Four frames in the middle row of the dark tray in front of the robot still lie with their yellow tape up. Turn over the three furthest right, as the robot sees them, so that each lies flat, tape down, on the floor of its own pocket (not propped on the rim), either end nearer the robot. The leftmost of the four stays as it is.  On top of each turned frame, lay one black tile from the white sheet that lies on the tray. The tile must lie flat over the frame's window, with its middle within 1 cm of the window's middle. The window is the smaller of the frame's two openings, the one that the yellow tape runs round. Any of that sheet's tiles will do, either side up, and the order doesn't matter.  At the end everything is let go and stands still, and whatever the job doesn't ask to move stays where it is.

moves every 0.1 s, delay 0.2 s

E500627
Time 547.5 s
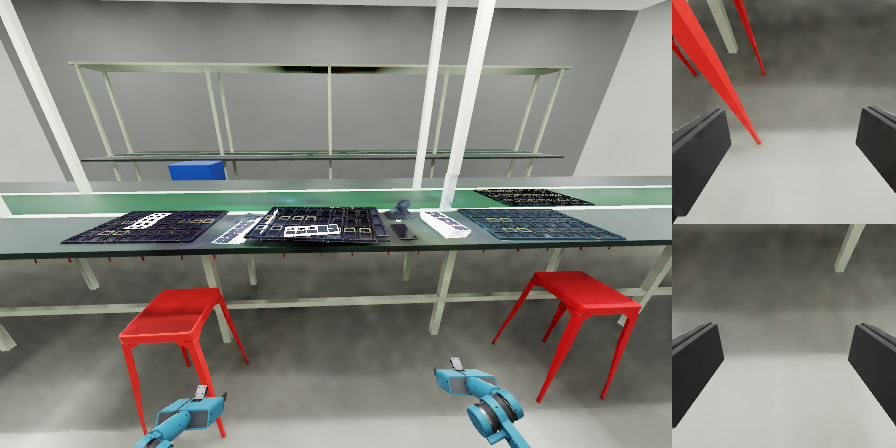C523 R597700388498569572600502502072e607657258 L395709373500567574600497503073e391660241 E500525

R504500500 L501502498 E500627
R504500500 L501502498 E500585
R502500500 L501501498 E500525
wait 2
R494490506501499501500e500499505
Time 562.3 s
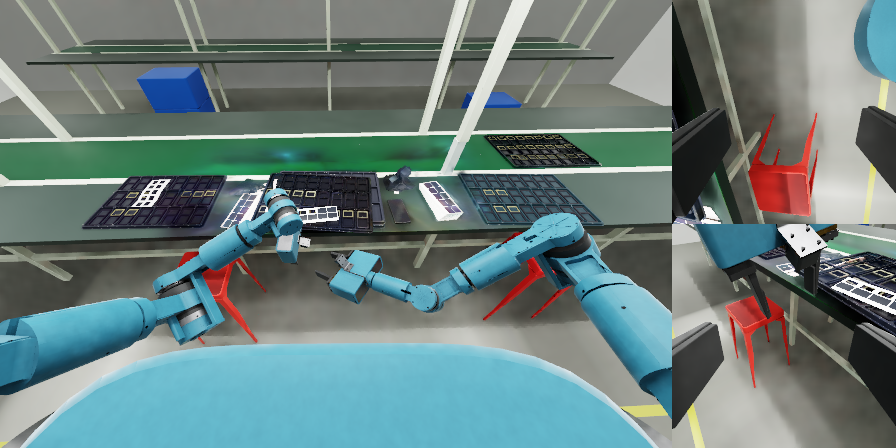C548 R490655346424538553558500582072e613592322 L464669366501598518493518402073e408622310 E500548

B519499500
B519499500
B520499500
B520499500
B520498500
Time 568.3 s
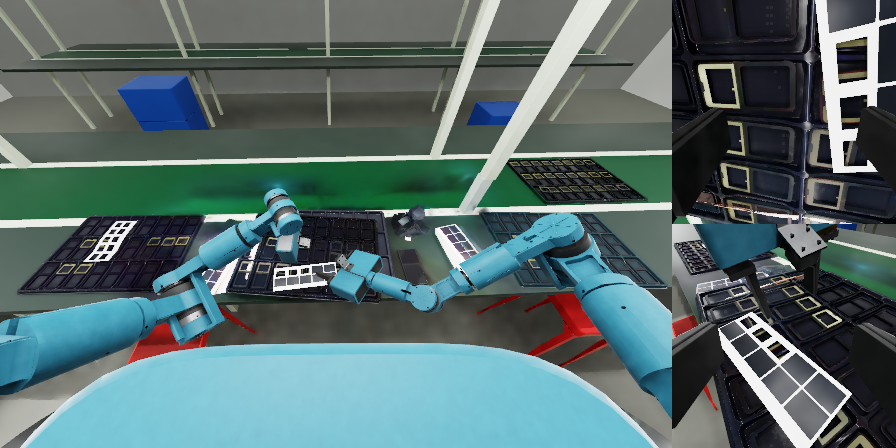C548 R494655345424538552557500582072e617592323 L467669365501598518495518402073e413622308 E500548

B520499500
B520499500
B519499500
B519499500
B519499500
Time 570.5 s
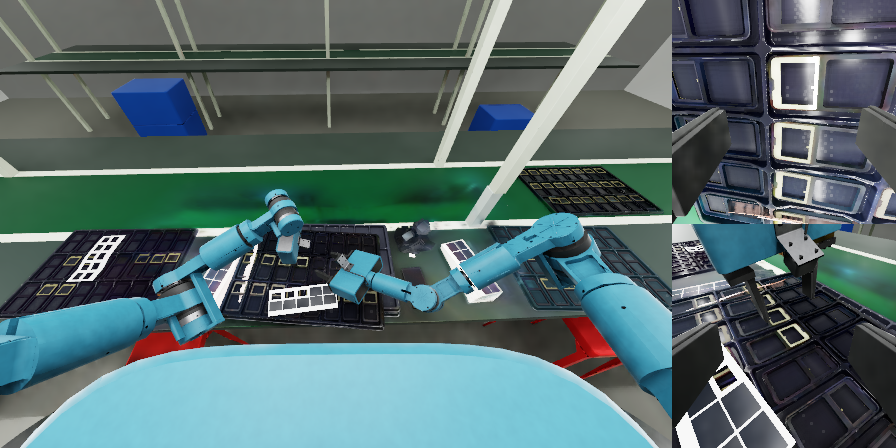C549 R488654345424538553558500582072e611591321 L462672363500599513493513401073e407621308 E500548

L503507495495499500500e504496502
hold
hold
hold
hold
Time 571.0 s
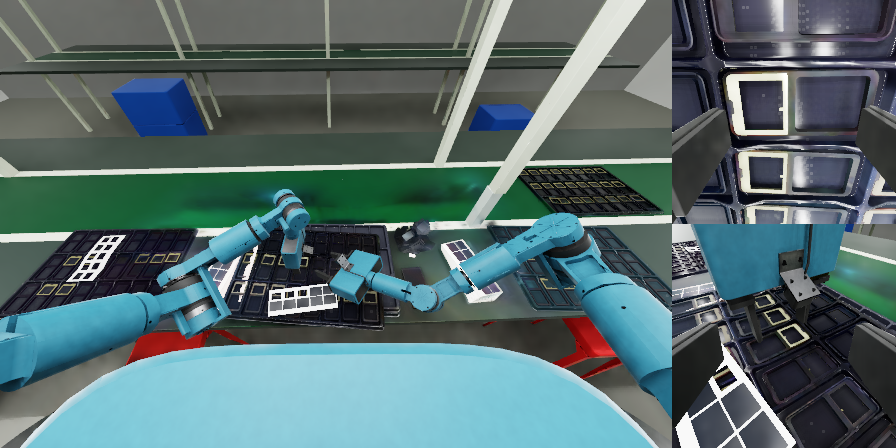C549 R488654345424538553558500582072e611591321 L464678359500600500494500400073e410618310 E500548

L501504501500500500460
L503509501500500500460
L503511501500501500464
L501511501500501500479
L500509500500500500492
L500507499
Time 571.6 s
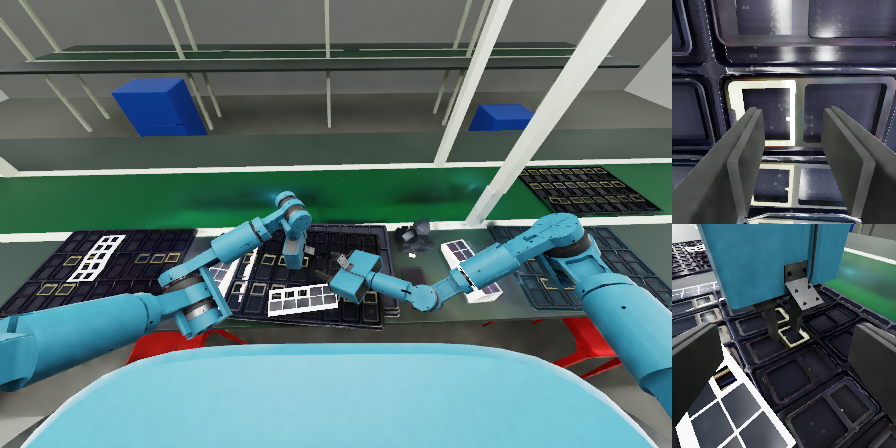C549 R488654345424538553558500582072e611591321 L465681361501600500494500400030e411619310 E500548

L500506499
L500505500
L500502500500500500482
L500500500500500500482
L500500500500500500492
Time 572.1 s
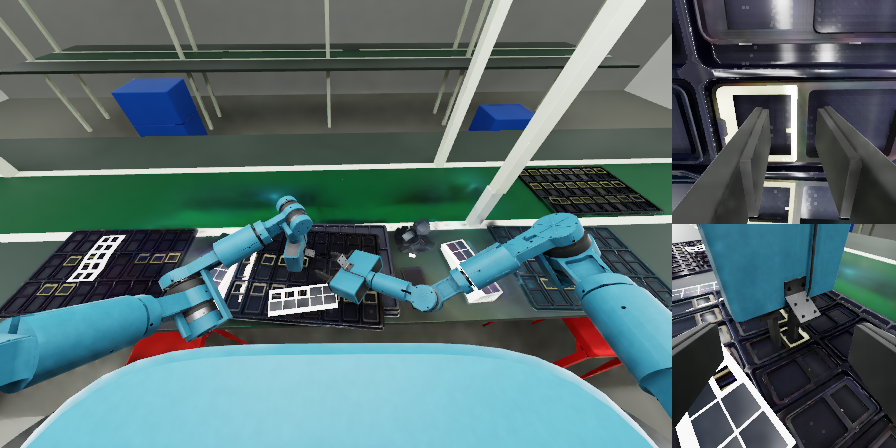C549 R488654345424538553558500582072e611591321 L465684360501600500494500400021e411620309 E500548

hold
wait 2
L500494500
L500488500
L501487500498494499500
L502488499496488498505
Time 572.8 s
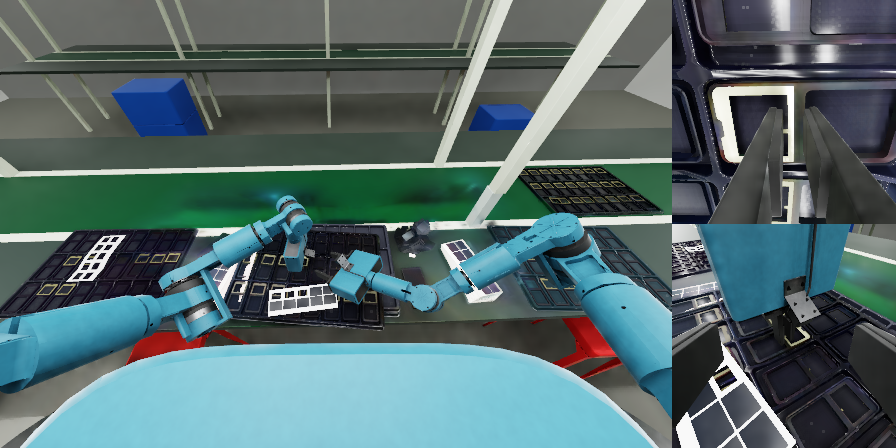C549 R488654345424538553558500582072e611591321 L465683360500600500493500400011e411619309 E500548

L504488498495485497500
L505488497494483497500
L506489497494483497500e501490507
L507489497494483497500e498490507
L505489498494484497500
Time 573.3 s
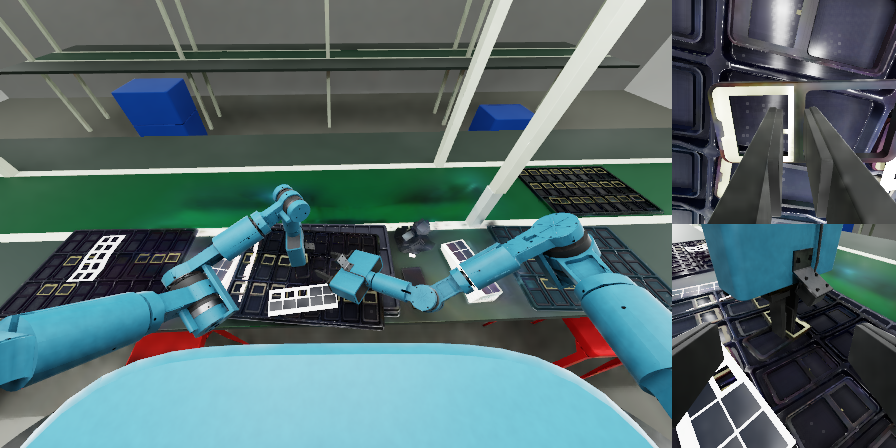C549 R488654345424538553558500582072e611591321 L467677359506600492518491402011e414617310 E500548

L506489498494484497500
L506489497494483497500
L507489496494483497500e495495504
L507490496494483497500e492495505
L504490498494484497500
